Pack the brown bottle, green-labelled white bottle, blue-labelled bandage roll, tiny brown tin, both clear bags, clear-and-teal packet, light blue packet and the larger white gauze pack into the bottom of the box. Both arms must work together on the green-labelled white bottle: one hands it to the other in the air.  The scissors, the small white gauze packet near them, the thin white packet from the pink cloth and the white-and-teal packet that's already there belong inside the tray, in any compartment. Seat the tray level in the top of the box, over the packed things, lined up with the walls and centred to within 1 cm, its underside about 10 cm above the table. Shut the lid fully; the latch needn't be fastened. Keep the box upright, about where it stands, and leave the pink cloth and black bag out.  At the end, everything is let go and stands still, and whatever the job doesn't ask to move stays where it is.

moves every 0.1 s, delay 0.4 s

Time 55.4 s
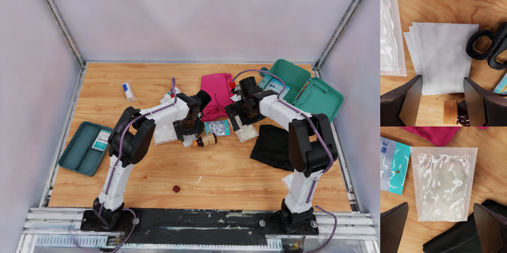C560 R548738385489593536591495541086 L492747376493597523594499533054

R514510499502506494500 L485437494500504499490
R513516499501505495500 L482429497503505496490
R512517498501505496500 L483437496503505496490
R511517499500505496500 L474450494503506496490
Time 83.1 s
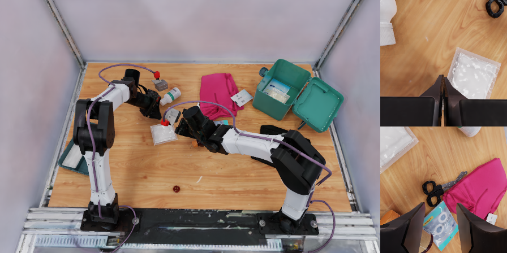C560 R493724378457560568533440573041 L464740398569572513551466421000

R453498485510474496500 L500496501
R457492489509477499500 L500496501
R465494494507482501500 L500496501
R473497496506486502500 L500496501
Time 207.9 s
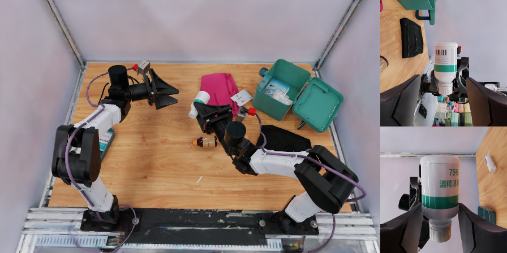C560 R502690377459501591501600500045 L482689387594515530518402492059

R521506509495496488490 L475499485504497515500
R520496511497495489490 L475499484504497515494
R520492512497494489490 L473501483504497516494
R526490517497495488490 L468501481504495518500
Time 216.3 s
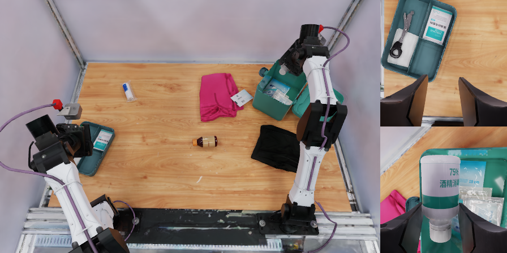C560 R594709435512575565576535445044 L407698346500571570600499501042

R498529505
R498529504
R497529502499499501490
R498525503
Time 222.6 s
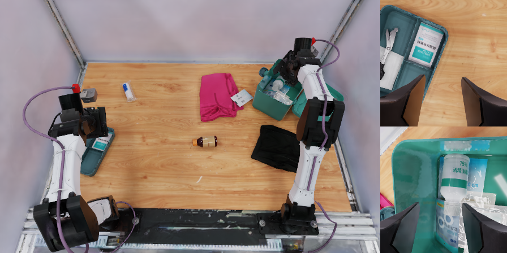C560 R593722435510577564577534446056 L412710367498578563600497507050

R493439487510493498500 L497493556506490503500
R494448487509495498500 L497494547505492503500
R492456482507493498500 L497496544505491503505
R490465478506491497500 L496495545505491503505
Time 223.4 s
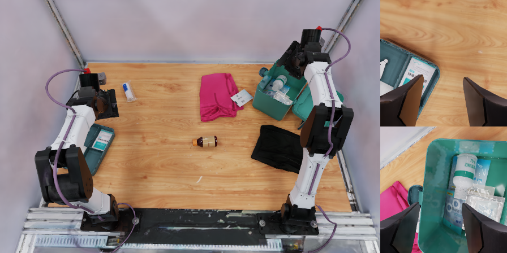C560 R591705431507571571582537455056 L415717389493580559599497516055

R485472476508486496500 L499497553504490503500
R488472481508488497500 L498499541503492503500
R486473481509487497506 L499502538501492502500
R484477479509485497506 L498502538501491502500
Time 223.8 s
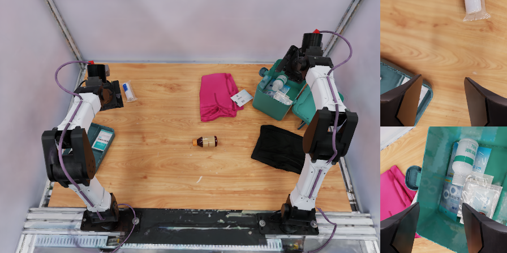C560 R588705424501572570586535462056 L416719400490581558598497520057

R480483472507483496500 L500501548501490502500
R483480479507486497500 L500502536500492503500
R482478481508485497500 L501505532498492503500
R480480479509484497500 L500506531497491503500
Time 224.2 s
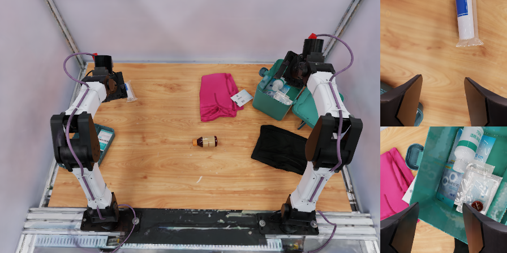C560 R585705416495572569590533472059 L418722413488580558597497525057

R478486472507482496500 L500505541498490503500
R481484478507485497500 L499505531499492503500
R480483478508483497500 L499518521497493503500
R478486473507481497500 L498526514496493503500
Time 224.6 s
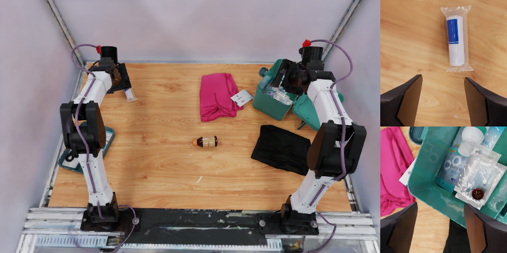C560 R581707408488572568594531484061 L419724425485581557596496529057

R478490470506481497500 L497525518498493503500
R474490467506479497506 L497517514499494503500
R473491465505478496506 L497508506500495503500
R475492467505480497500 L496495503501496504500
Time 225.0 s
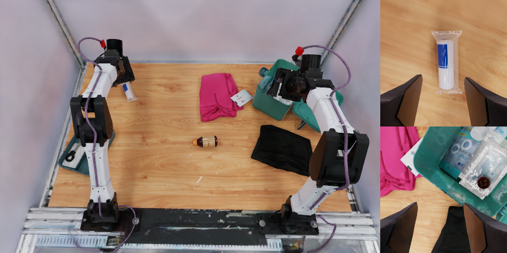C560 R577708400480573566596529497061 L421728435483581556594496534057

R473495466504478497500 L496489505503496504500
R472498463503477497500 L496489505503497504500
R476498468502480497500 L496489505503497504500
R472500468502478497500 L497489505503497504500
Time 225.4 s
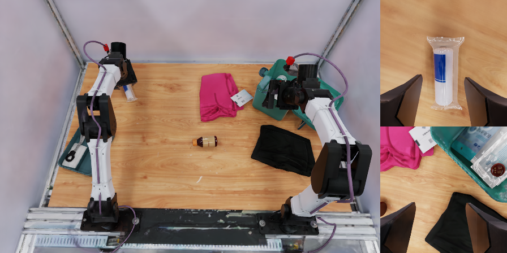C560 R571710390471573562596525514066 L421736438482583552593497536057

R469501469503476497500 L497489505503497504500
R464504468503473497500 L497489505503497504500
R461506468503471497500 L496489505503497504500
R460504475504471497500 L496489505503497504500
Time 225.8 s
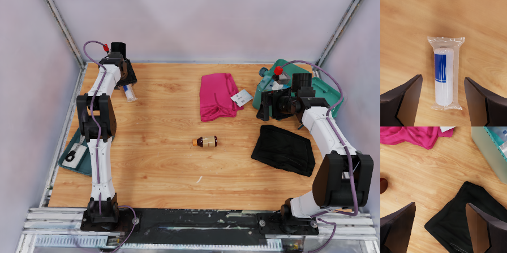C560 R564713381463574556592521533067 L421736438482583552593497536057

R460505480504471498500 L497489505503497503500
R459505486504471498500 L497490504503498503500
R459508489504471498500 L497490504502498502500
R458512492503472498500 L497491504502498502500
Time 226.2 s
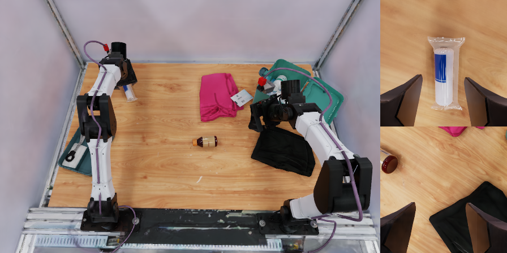C560 R555717374454576547582517554067 L421736438481583552593498537057

R458509495504472498500 L497491504502498502500
R457504499506471499500 L497492503502498502500
R456499503508471500500 L497494502502498502500
R455496504508471501500 L497494502502498502500
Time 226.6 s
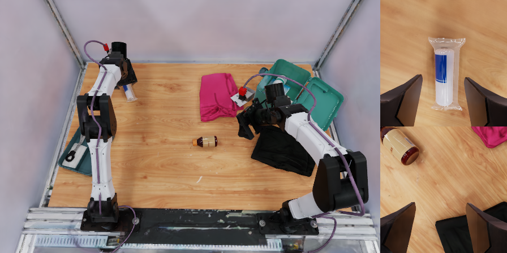C560 R542722369445577532562512577067 L421735438480583553593498537057

R455497502507471501500 L497494502502498502500
R467494501506479502500 L497494502502498502500
R470495499504480502500 L497494502502498502500
R474494498503482502500 L498494502501498502500
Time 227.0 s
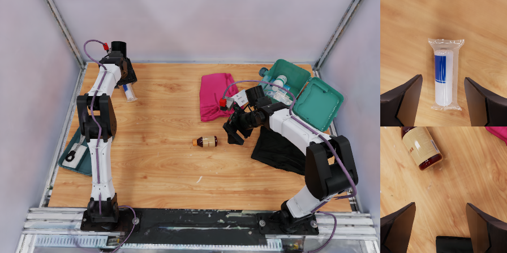C560 R532728367442579519543509590067 L421735439480583553593498537057

R472494499503482502500 L499494502
R476493497502486502500 L500494502
R480493495501488502500 L500495503
R483490497500489502500 L500495502
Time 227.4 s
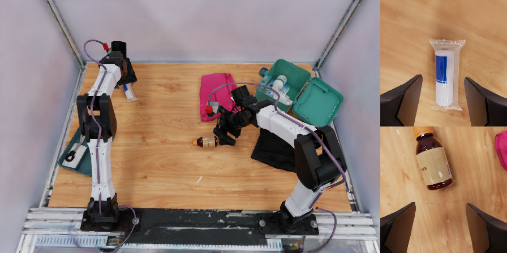C560 R523731368440580511523504597067 L420735439479582553593499538057

R482490498500490502500 L500496502
R482491497500490502500
R483492494499491502500
R484492495499491502500
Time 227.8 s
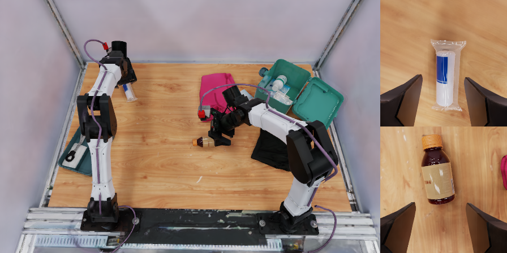C560 R518733368441580505510501600067 L420734439478582553592499539057

R484491496499491503500
R486490496499493503500
R489489496499494503500
R491488496499496503500 L500502499
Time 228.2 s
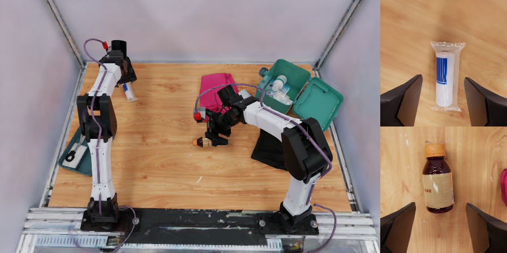C560 R515734368441581501502500600067 L420734439478581554592499539057

R492488497499497503500 L499503499
R492488496498498503500 L499503499
R492488496498498503500 L500503500
R492488496498498503500 L500503500
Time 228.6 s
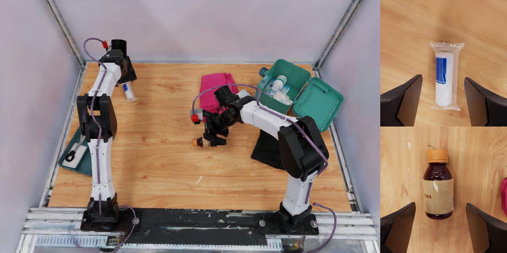C560 R513734368442581499497499600067 L420733440478581554592499539057

R492488496498498503500 L499503500
R492488496498498503500 L499503500
R492488496498498503500 L500504500
R493489497498498503500 L500504499
R495493497498499502500 L500504499
R499497498 L500504499
R500499498 L500504499
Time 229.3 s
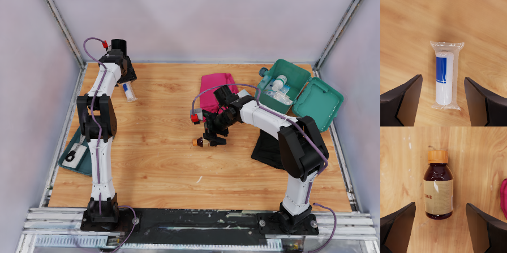C560 R512734368441581498496499600067 L420732439478581554592499539057

L500504499
L500504499
L500504500
L500504499
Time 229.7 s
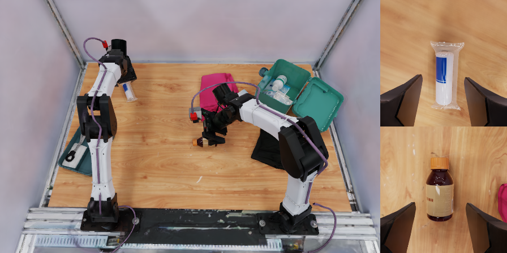C560 R511732368440580497495500600067 L420732439478581554592499539057

L499504499
L499504499
L500504499
L500504499
L499504499
L499504499
L500504499
L500504499
L500504499
L500504499
L499504499
L500504499
L500504499
L500504499
L499504499
L499504499
L499504499
L500504499
R500513500 L499504499
R500525500 L500504499
R500524500 L500504499
R501530498 L500504499
R502529498 L499504499
R501524499 L500504499
R501524499 L500504499
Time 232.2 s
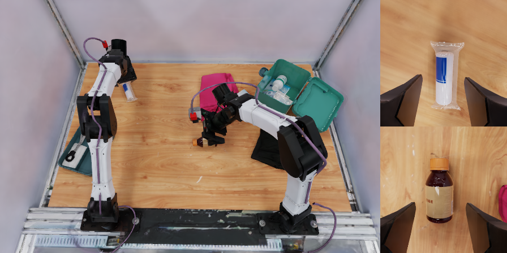C560 R511734368440580496495501600067 L420732439478581554592499539057

R501521500 L499504499
R501518499 L500504499
R502517498 L500504499
R502517497 L500504499
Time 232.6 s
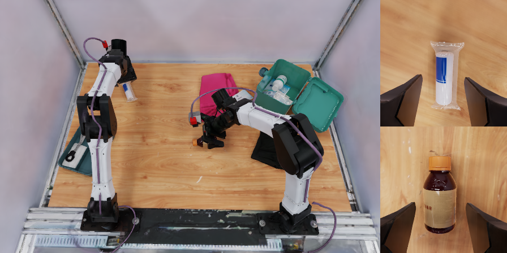C560 R511740368440580495495502600067 L420732439478581554592499539057

R503517497 L499504500
R503515496 L499504499
R503512496 L500504499
R503507496 L500504499
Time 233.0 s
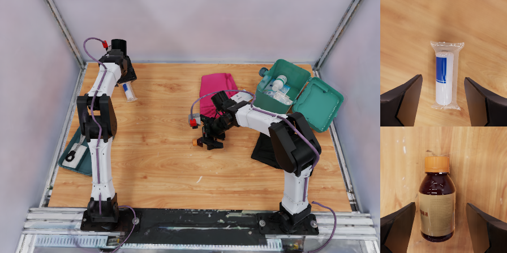C560 R510743368440580496495501600067 L420732439478581554592499539057

R503504496 L500504499
R503503496 L499504499
R503501496 L499504499
R503501496 L500504499
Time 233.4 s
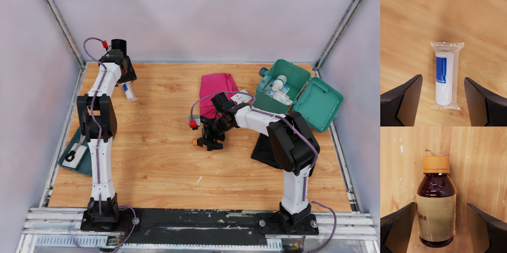C560 R510745368440580496495501600067 L420732439478581554592499539057

R503501496 L500504499
R503501496500500500460 L500504499
R503501496500500500460 L500504499
R503501496500500500460 L500504499
R503501496500500500460 L500504499
R503501496500500500460 L499504499
R503501496500500500460 L500504499
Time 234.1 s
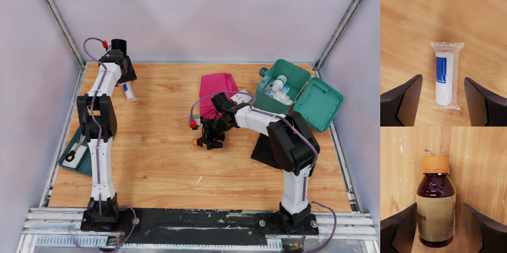C560 R510745368439579496495501600051 L420732439478581554592499539057

R503501496 L500504499
R503501496 L499503500
R503501496 L499504499
R503501497 L500504500
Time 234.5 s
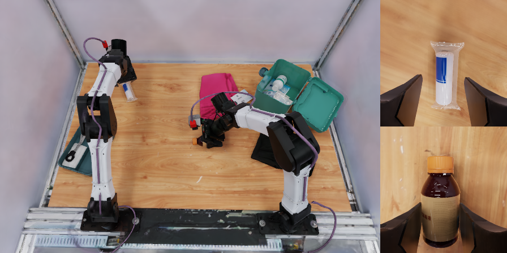C560 R510745368439579496494501600045 L420732439478581554592499539057

R503501497 L500503500
R502501498 L499504499
R502501498 L499503500
R502501498 L500504499
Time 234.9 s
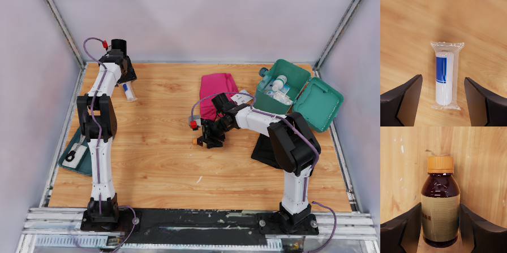C560 R510745368439579497494500600045 L420732439478581554592499539057

R502501498 L500504499
R502501498 L500504499
R502501498 L500504500
R502501498 L500504499
R502501498 L499504499
R502501498 L499503500
R502501498 L500503499
R502501498 L499504499
R501501499 L500503500
L500503500
L499503499
L499504499
L499503499
L500503499
L500503500
L500504499
L500503500
L500504499
L499504499
L500504499
L500504499
L500503499
L499504500
R503485500500503500490 L502506499
R506471500501506499490 L504508498500501500500
R507463500501507499490 L505510497
R513456504504513500490 L504515498
R519452511508518501490 L502514502
R529456513509524501490 L501514506503500500500
R538464513508528500490 L500516507504500500500
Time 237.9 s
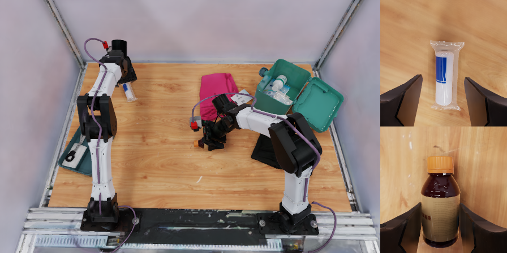C560 R512744365441580494496504600045 L420734439478582553592500539057

R542472513508530499490 L500516507503500500500
R541475514508530499490 L499520505
R541475515509531499490 L499520504
R540472518511531500490 L499520503
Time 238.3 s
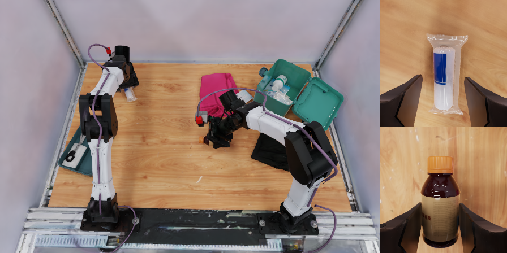C560 R520733363442581505513503599045 L421740438478582552592500538057

R541471519511531500490 L499518503
R541471519511531500490 L499515503
R542472519511531499490 L499512503
R544474516510532498490 L499512500
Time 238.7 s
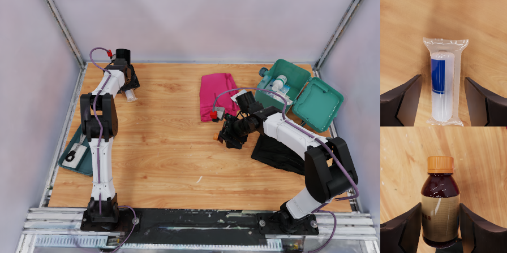C560 R532729362448584518535502594045 L421745438478582553592500538057

R545474518510532498490 L499511498
R545474520510532498490 L499511498
R545474526511532498490 L500507497
R544474530511531498490 L500504497
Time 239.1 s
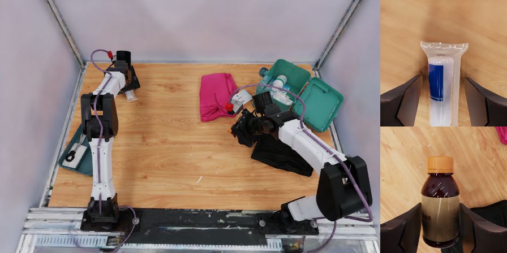C560 R544723363457583535559496581045 L421746440478581555592499538057

R542472537512531498490 L500501497
R541467544514531498490 L500498496
R529466543515524499490 L500497496
R528465549516523499490 L500498496
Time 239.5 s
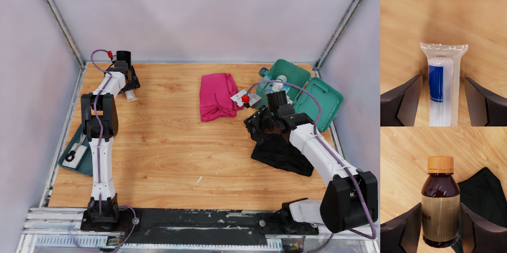C560 R557719365471583547578492562045 L421746440478581555592499538057

R528466552516523499490 L500498496
R526466552516521499490 L500498496
R528464557517523498490 L500498496498500500460
R529462559519523498490 L500498496498500500460
